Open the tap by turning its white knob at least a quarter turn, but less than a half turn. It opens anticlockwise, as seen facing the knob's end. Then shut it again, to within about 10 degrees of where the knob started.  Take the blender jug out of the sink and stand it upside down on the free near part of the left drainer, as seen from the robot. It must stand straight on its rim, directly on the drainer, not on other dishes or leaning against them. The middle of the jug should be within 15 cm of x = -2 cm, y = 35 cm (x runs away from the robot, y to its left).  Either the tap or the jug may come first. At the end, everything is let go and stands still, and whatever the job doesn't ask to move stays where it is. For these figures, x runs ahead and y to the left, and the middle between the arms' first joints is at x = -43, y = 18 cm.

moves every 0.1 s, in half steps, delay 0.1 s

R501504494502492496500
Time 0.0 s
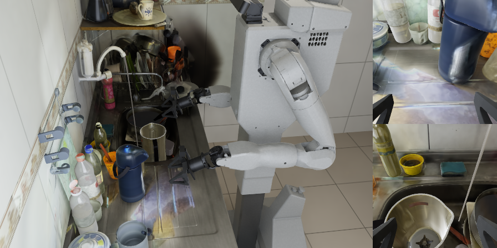C535 R467753639407536490490501599089e625743653 L482757521408539491491501600089e639742543

R501512490505484493500
R502516486509476489492
R500518482512470487492
R500518482512466487490
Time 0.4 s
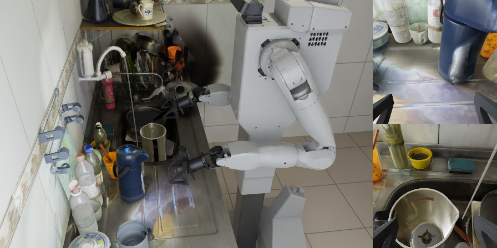C535 R467754637411541481478498597084e623743660 L482757521408539491491501600089e639742543

R498518482512466487495
R500522484514466485492
R498522482514466485495
R498520484513466487492
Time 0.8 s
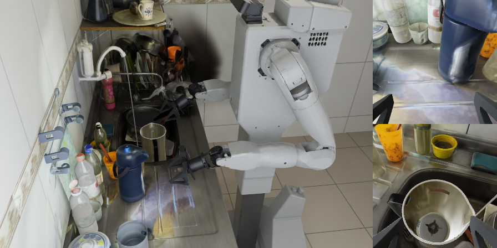C535 R468758632422551463454495589072e615743677 L482757521408539491491501600089e639742543

R497520488512468487495
R499520488512468485492
R497520488514468485495
R495520487513466487492
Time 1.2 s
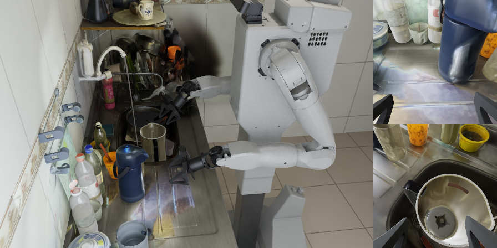C535 R469761627439561450434495575062e603740692 L482757521408539491491501600089e639742543

R495518489513468487495
R493516493513472489492
R493512495511476491494e429472554
R492512497509480493500e439474545
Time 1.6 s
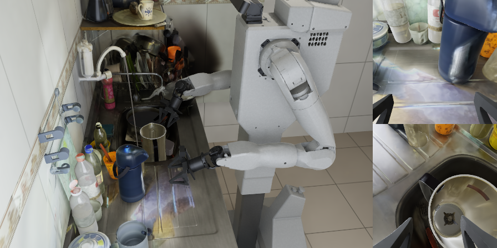C535 R469764623455569443420496560053e590736703 L482757521408539491491501600089e639742543

R494512501509482493495
R494512499509482493495
R494512495507482493500
R492508501507486495500
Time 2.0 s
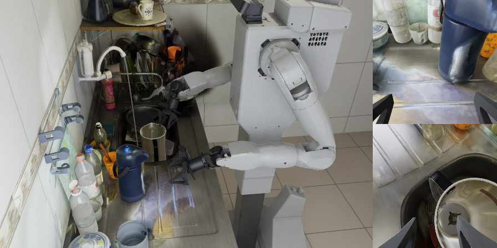C535 R470766620467574441412498547045e579732710 L482757521408539491491501600089e639742543

R491504507504494498500
R493502507
R497506506
R499508506
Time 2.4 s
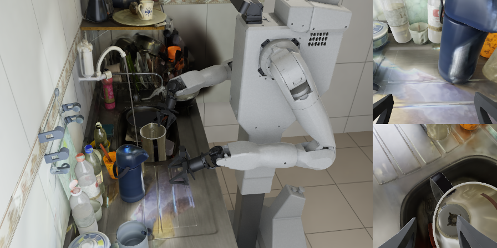C535 R469766620472575440409499541045e574730712 L482757521408539491491501600089e639742543

R502508504
R500504504
hold
hold
hold
